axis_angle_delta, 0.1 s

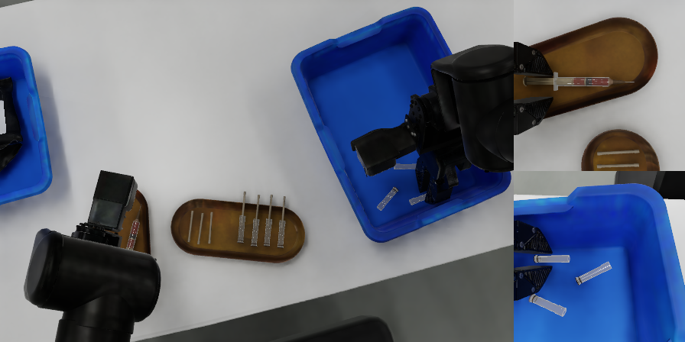R 342 -310 20, -34 -3 -94, 94 9 -34, 14. L 338 182 17, 0 -1 -100, -45 -89 1, 26. Camera 255 -4 1021, 18 -5 -98, -25 -97 0

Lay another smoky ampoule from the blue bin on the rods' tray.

right position: 0.0 0.0 0.0; rotation: -0.08 1.00 0.04 0.2; gripper: 0.0
left position: 0.2 0.5 0.1; rotation: 0.84 -0.47 -0.27 0.6; gripper: 2.7
